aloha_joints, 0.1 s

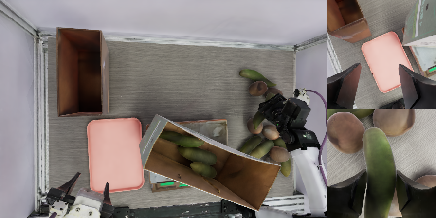R joints -3 110 82 -31 21 27, 450 -373 85, 47 -38 -79, -60 -80 3, 46. L joints 7 78 114 -79 23 20, 283 290 381, 71 -29 -64, -38 -93 0, 65. Camera 455 204 852, -1 -17 -99, 0 -99 17
[0.129, 1.360, 1.987, -1.380, 0.400, 0.349, 0.74, -0.054, 1.915, 1.431, -0.534, 0.374, 0.474, 0.52]

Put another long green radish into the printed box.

[0.129, 1.360, 1.987, -1.380, 0.400, 0.349, 0.74, -0.047, 1.855, 1.458, -0.584, 0.388, 0.484, 0.01]
